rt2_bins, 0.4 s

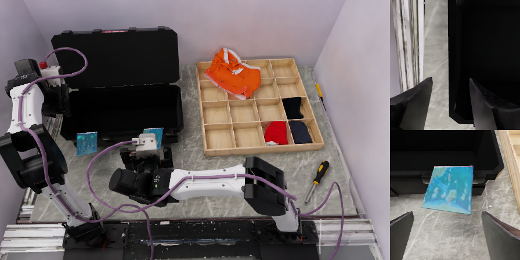R 221 130 167, 97 6 -24, 7 -100 3, 89. L 389 453 142, 47 5 -88, 8 -100 -1, 49. Camera -180 16 949, 52 -3 -85, -2 -100 2

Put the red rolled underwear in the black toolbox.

0 130 77 149 123 164 163 1 100 104 171 129 98 122 112
